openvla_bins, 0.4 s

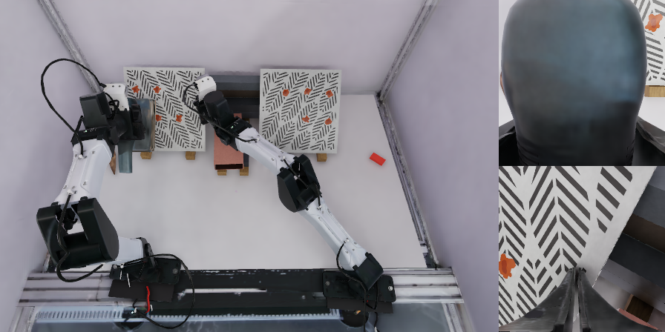R -169 -208 1048, -52 -58 62, 85 -45 28, 0. L -360 -117 919, 1 -39 92, 100 0 -1, 65. Camera 928, 0 -52 -86

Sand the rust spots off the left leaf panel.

129 135 134 119 133 124 0 124 109 167 154 127 130 74
